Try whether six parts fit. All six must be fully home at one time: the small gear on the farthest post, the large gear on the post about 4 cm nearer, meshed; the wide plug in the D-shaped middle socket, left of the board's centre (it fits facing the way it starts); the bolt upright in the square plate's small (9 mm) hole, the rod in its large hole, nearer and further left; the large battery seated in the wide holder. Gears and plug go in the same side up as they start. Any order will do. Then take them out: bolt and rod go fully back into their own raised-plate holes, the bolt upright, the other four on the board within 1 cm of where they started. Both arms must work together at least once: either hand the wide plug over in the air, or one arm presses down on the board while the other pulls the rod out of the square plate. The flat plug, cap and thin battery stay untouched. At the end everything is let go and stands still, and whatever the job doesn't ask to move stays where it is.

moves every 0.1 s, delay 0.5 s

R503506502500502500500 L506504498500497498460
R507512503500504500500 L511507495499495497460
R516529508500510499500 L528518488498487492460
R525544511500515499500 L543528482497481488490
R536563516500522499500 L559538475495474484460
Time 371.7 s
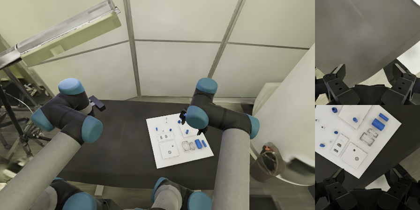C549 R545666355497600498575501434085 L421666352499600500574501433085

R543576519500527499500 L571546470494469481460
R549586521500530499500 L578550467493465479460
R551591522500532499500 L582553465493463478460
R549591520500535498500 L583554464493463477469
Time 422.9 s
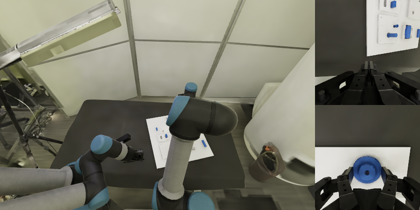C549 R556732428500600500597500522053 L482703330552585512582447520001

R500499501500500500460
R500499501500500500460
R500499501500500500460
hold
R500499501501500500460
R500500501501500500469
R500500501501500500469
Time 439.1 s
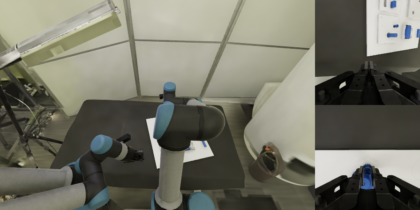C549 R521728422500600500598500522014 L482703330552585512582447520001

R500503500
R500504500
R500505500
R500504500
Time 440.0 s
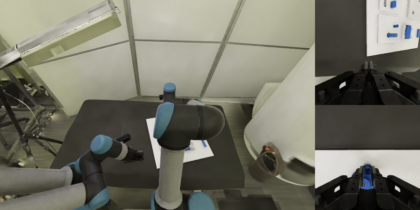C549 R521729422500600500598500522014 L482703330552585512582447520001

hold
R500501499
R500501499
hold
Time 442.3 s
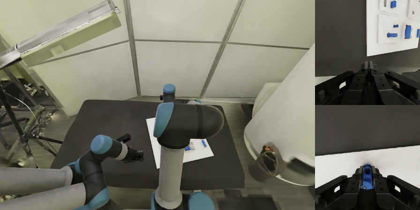C549 R521732422500600500600500509014 L482703330552585512582447520001

R501503499500517500490
R501502499500513500490
R501502499500509500490
R501501499500505500490
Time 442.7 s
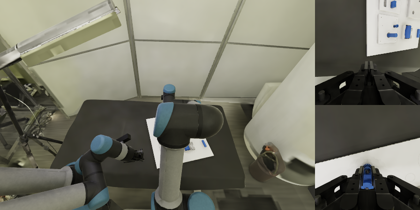C549 R521732422500600500600500495014 L482703330552585512582447520001

hold
hold
hold
hold
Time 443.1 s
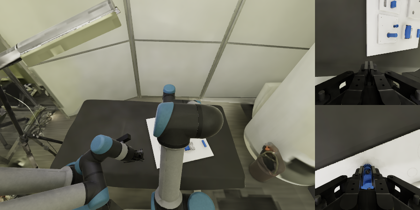C549 R521732422500600500598499482014 L482703330552585512582447520001

hold
R501501499500500500516
R501501499500500500516
R501501499500500500516
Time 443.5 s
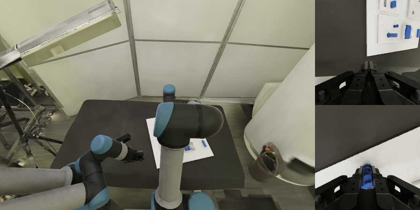C549 R521732422501600500598499481014 L482703330552585512582447520001

R501501499500500500516
R501501499500500500510
hold
hold
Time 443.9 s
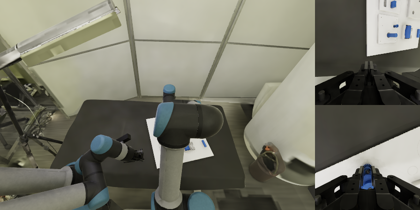C549 R521732422501600500598499480014 L482703330552585512582447520001

hold
hold
hold
hold
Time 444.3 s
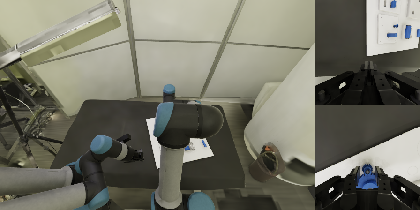C549 R521733422500600500598499480030 L482703330552585512582447520001

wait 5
R499499501
hold
R498499501500500500470
R499499501500500500470
R499499500500500500470
hold
R499500500500500500483
R499500500500500500486
R499500500500500500486
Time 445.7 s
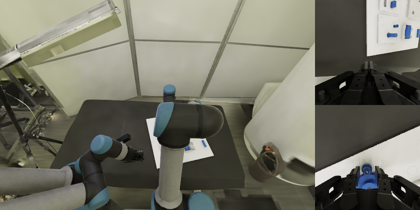C549 R522733422500600500598499480030 L482703330552585512582447520001

R499500500500500500486
hold
hold
hold
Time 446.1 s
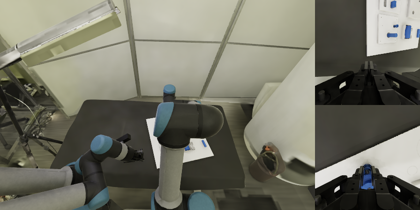C549 R521732422500600500598499480014 L482703330552585512582447520001

hold
R500497501
R500494501
R500490501
R500486501
R500482501
R500479501
R512476498501495500490
R523474494501491500490
R544478487501480500490
R562484481500470500490
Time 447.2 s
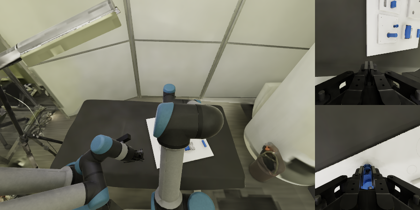C549 R521730422500600499598499480014 L482703330552585512582447520001

R568496478500466500490
R569507478500464500490
R554519482500473500490
R540528487500482500490
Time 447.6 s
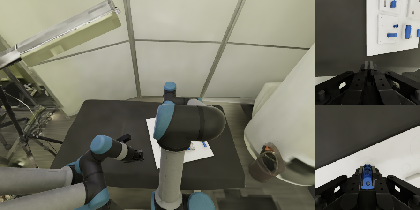C549 R524725422500600500599500485014 L482703330552585512582447520001

R525527491500490500490
R515525495500495500490
R508518496
R505512498
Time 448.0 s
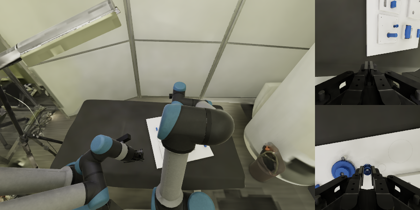C549 R540725417500600500599500513014 L482703330552585512582447520001

R503507498
R502505498
R502503498
R502503498
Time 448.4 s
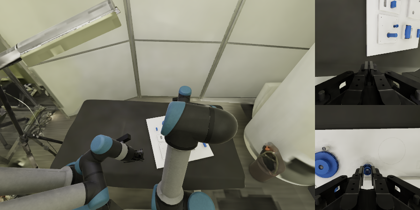C549 R545730416500600500598500522014 L482703330552585512582447520001

R502502499
R502502499
hold
hold
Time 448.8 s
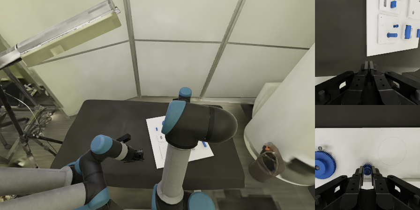C549 R545732416500600500598500522014 L482703330552585512582447520001

hold
hold
hold
R499500500500500500516
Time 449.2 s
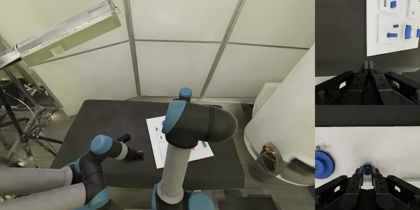C549 R546732415500600500598500522014 L482703330552585512582447520001

R499500500500500500516
R499500500500500500516
R499500500500500500516
R499499500500500500510
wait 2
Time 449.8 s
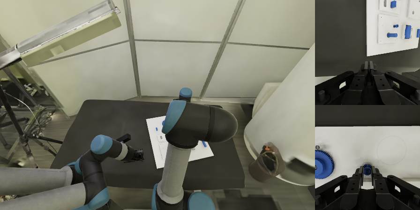C549 R546732415500600500598500522014 L482703330552585512582447520001

hold
hold
hold
hold
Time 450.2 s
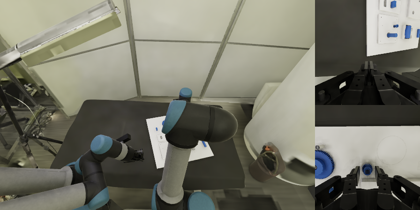C549 R546732415500600500598500522030 L482703330552585512582447520001

hold
R500493501
R501488501
R486481500500500500523
R472476498500500500523
R453480497500500500523
R439485495501500500523
R437493495501500500511
R440499495
R451508496
R461515497
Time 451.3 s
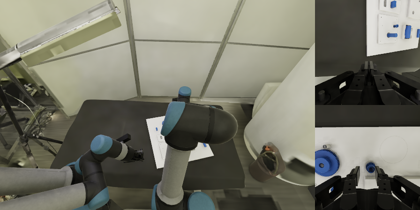C549 R542728415500600499598500522042 L482703330552585512582447520001

R474518498
R484520498
R492516498
R496511499
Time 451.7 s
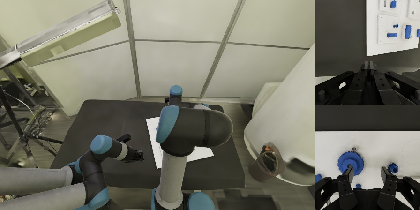C549 R527727413500600500598500522053 L482703330552585512582447520001

R498508499
R499505499
R500504499
R500503499
